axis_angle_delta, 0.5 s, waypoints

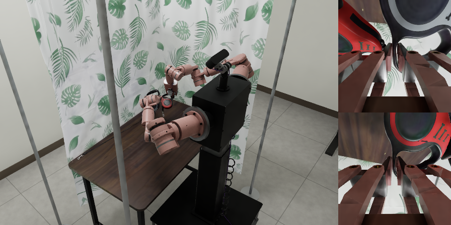R 417 -234 228, 21 -45 -87, 93 36 4, 7. L 503 -184 218, 31 -86 -40, 95 31 8, 9. Camera -590 1210 1295, 48 -67 -56, -81 -58 0

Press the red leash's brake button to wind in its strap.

right position: 0.0 0.0 0.0; gripper: 0.0
left position: 1.4 0.3 1.1; rotation: -0.78 0.62 0.11 0.2; gripper: 0.0
